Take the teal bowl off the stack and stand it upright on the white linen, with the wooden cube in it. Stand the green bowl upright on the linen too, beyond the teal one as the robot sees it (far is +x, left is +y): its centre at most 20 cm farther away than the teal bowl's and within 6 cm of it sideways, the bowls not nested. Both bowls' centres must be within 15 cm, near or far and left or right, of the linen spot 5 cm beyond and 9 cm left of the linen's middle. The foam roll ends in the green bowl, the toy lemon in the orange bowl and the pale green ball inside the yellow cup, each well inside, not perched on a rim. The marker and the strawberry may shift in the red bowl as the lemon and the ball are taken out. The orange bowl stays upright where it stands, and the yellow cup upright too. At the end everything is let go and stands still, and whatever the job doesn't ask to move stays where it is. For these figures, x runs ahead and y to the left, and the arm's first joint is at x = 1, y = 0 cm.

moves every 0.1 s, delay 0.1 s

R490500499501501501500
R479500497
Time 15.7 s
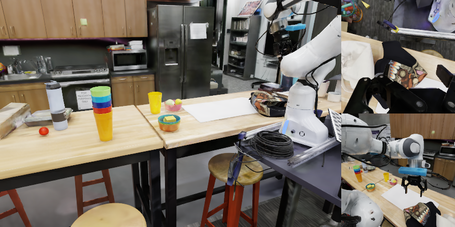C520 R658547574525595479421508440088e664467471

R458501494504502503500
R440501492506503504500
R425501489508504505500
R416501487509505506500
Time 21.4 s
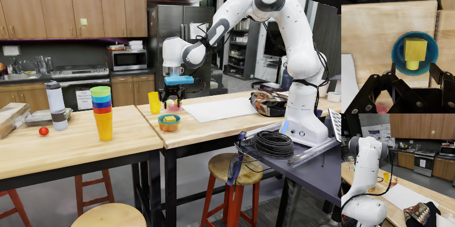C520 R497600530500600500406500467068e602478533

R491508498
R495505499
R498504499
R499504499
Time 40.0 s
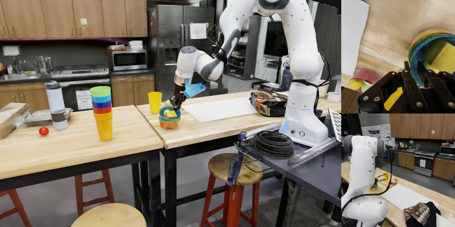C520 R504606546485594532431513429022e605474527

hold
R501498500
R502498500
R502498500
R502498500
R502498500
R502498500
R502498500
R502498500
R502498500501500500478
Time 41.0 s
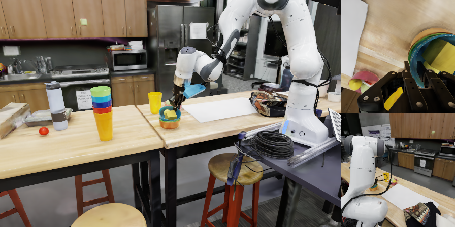C520 R504606546485594532431513429022e605474528

R502498500501500500478
R501498500500500500482
R501498500500500500492
R503491499496500500500
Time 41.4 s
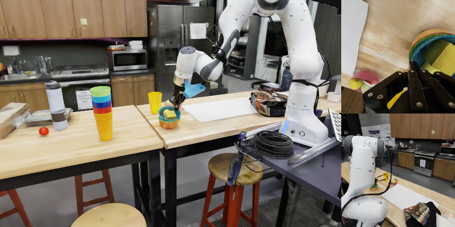C520 R504606546485594532431514429004e605474527

R504483499491500499500
R505478498481500499500
R505474499472499499496
R505479502470498499496
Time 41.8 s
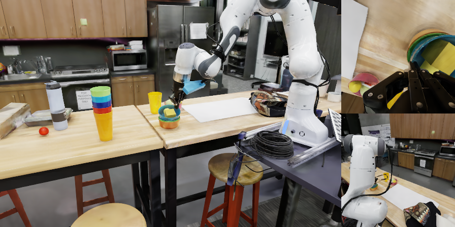C520 R504604545487596526430509429003e607473528

R505485503472498500496
R502492502477498501496
R497495499481498501496
R493497497487498502496
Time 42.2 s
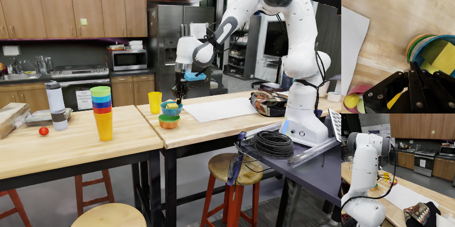C520 R508598547489599498429491430003e613471533

R490499496491498502496
R490500496493498502496
R490500497494498502496
R490499499495499502496
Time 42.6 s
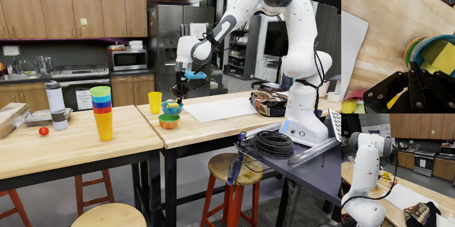C520 R508598546490599492430487430003e614472535

R491499501495499502496
R492499502496500502496
R495500502497500501496
R497501500
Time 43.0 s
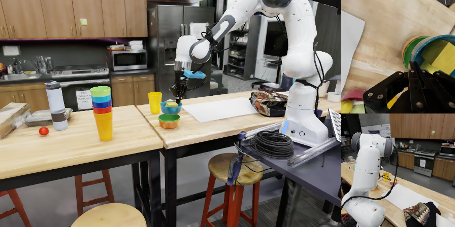C520 R506597546488599488431483430003e614473536

R499501499
R500500498
hold
hold
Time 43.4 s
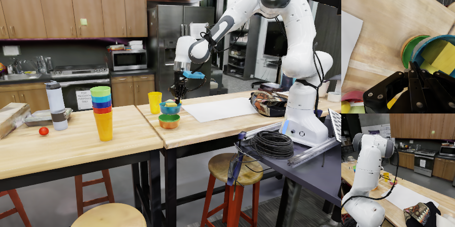C520 R505598546488598487431482430003e613473538

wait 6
R511500507
R521501513
R541504526
R558506536
R572507544
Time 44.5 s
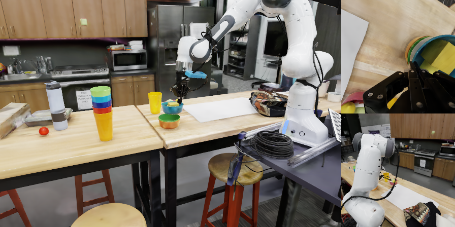C520 R510598550489598485430482431003e616472538

R579508547503499501497
R583508547503499502497
R584508546504499502497
R584508546504499501497
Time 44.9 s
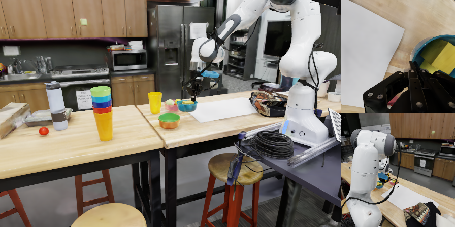C520 R531601565489598484430481431003e625468535

R583508546504499501497
R581508546504499501497
R580509546504500501497
R573512543504500500497
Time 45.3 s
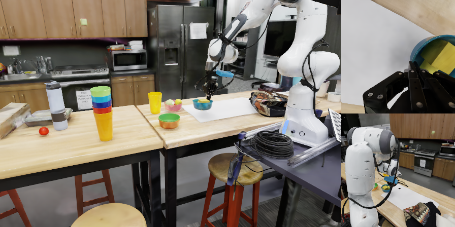C520 R555604579488598484431480431003e632465532

R566516538504499500497
R544525525504499500497
R525533513503499501497
R510535504503498501497
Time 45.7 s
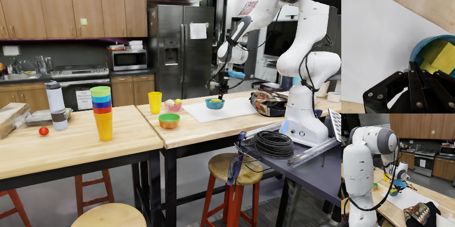C520 R574607591488598486430481431003e635464533

R502536500
R499527500
R498518501
R498511502
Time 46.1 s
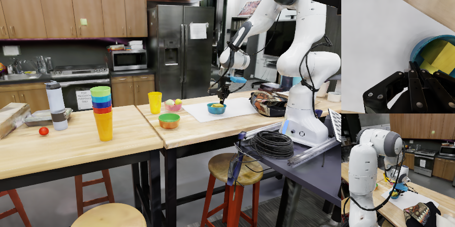C520 R576615591487598486431481430003e636467539

R498507503
R498507502
R498507502
R499507501
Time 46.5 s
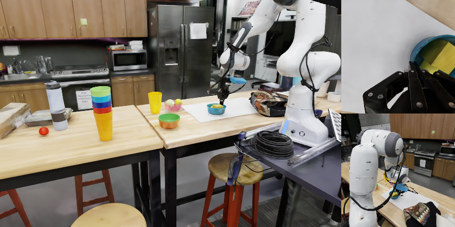C520 R575615591488598487432482429003e636467540

R500507500
R500506500
R501506499
R501505499
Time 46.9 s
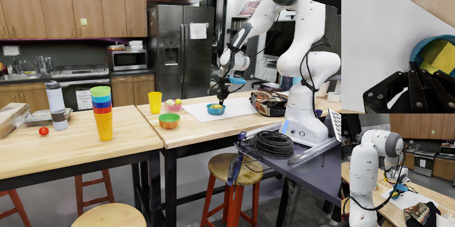C520 R575616592488599488432483429003e636467540

R501505499
R501505499
R501505499
R501505499
R501505499
R501505499
R501505499
R501505499
R501504499499501500519
R501503499499501500519
R501501499499501500516
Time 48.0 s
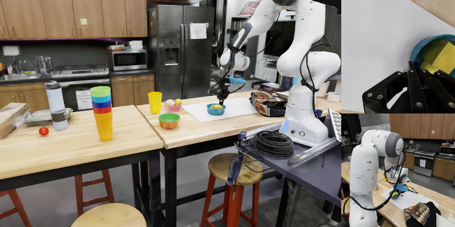C520 R575616592488598488431483430010e636468541

R500498500500500500506
R500486500
R500477501
R495459497
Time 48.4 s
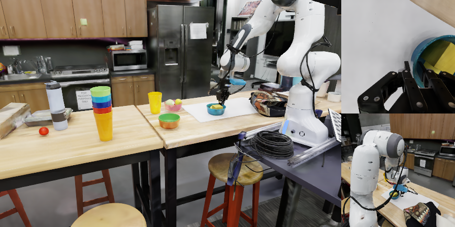C520 R575617591487598487431482430022e636468541

R490443493
R471447476502498497500
R454458462504498495500
R441473449504499494500
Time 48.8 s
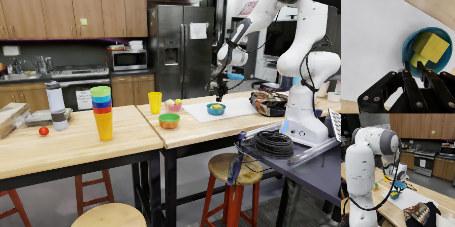C520 R569608590487599489430483430022e634465534

R435484443504499493500
R435490445504499493500
R434492450505500493500
R432495452504501494500
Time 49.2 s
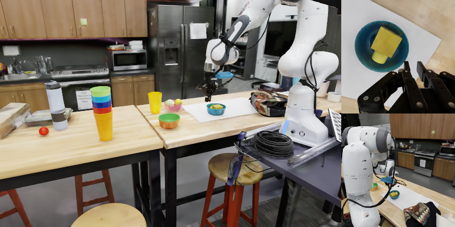C520 R549603573493600495431491428022e629464528

R430497453503501493500
R430498455502501493500
R429499457502501493500
R427499458503501493500
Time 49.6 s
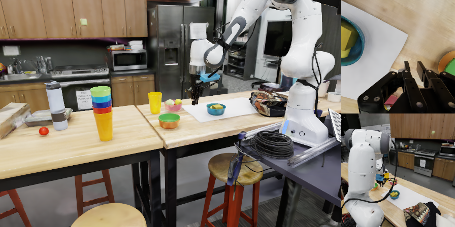C520 R528603556497600500431498428022e620468531

R426499458503501492500
R427498459504501492500
R427498460504502492500
R432497465504502493500
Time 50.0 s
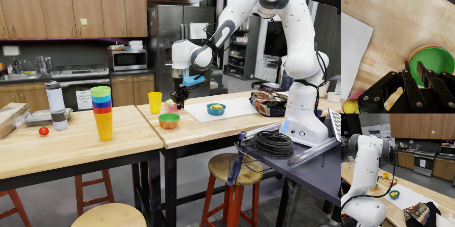C520 R507603540502600505431505428022e607475533

R438497469504501493500
R448496477503501494500
R456494483502501495500
R468493490501501496500
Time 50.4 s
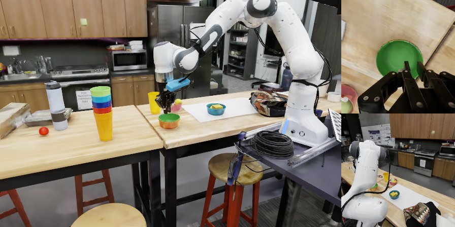C520 R490605529507599509431511428022e593485531

R477491495501501497500
R486489500501501497500
R492487502
R496486503
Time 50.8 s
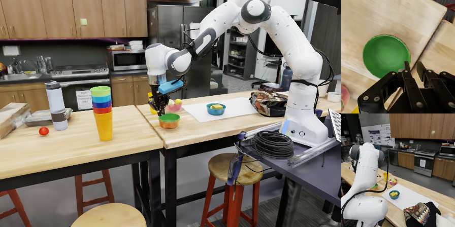C520 R484606526508599509431512429022e587491530

R498486502
R499486502
R499488501
R500491499
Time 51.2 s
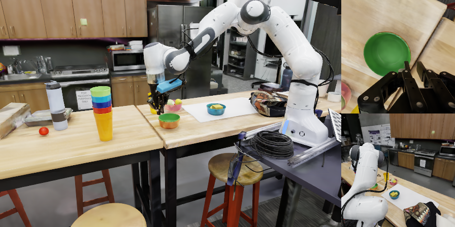C520 R483605527509599510431514429022e587491530

R501495498
R502497498
R503499498
R502499498
